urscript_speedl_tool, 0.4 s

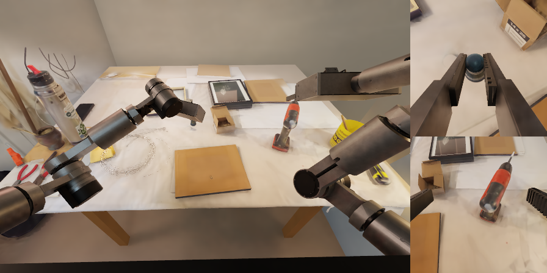R 287 273 441, -1 65 76, 100 0 2, 92. L -56 471 602, 25 79 56, 91 1 -42, 16. Base. Head 0 45. Camera 573, -1 69 72, 100 1 0

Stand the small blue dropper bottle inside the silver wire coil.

speedl(in_tool([0.000, 0.000, 0.000, 0.00, 0.00, 0.00]), a=5) # right
rq_move(0) # right
speedl(in_tool([-0.019, -0.016, 0.000, 0.05, -0.04, -0.06]), a=5) # left
rq_move(251) # left
set_base([0.000, 0.000, 0.000])
set_head([0.00, 0.00])
